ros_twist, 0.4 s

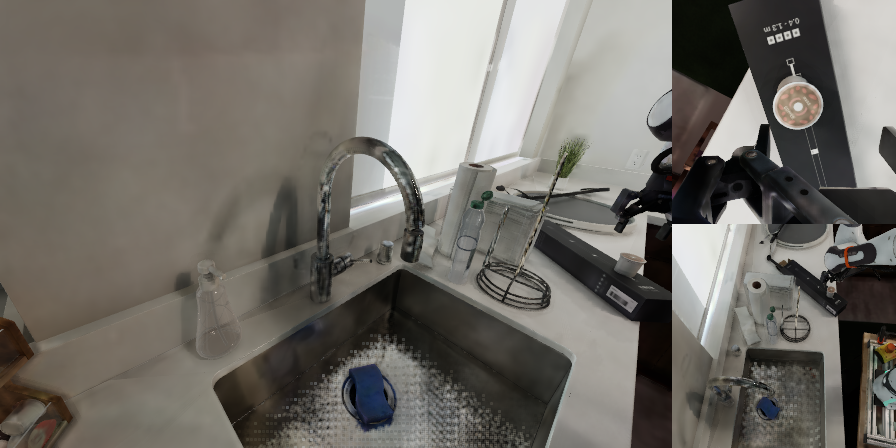R 346 -443 171, 3 0 -100, 78 62 3, 80. Camera 271 487 434, 75 -52 -42, -55 -83 5

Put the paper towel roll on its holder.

twist: {linear: {x: 0.099, y: 0.065, z: 0.202}, angular: {x: -0.05, y: -0.08, z: 0.23}}
gripper: {position: 0.080}
